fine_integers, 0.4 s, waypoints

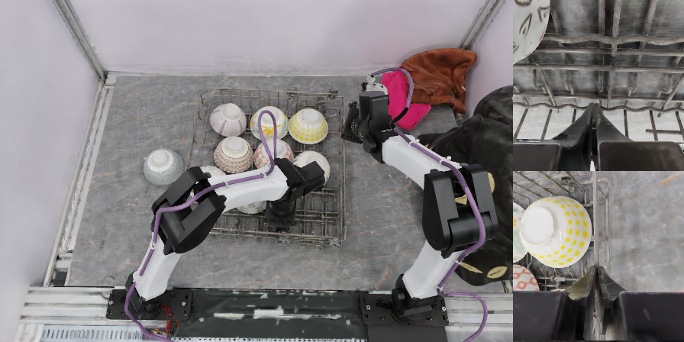R 466 -195 107, 76 11 -64, -7 -96 -26, 5. L 189 -4 24, 2 6 -100, -10 -99 -6, 0. Camera -143 26 978, 48 2 -88, 2 -100 -2
46618,-19499,10653,-26536,2640,-12186,520,18941,-390,2422,-30812,1482,-197,0

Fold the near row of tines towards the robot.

46630,-19500,10658,-26531,2650,-12185,0,19490,-543,8749,-32255,1236,-1984,0
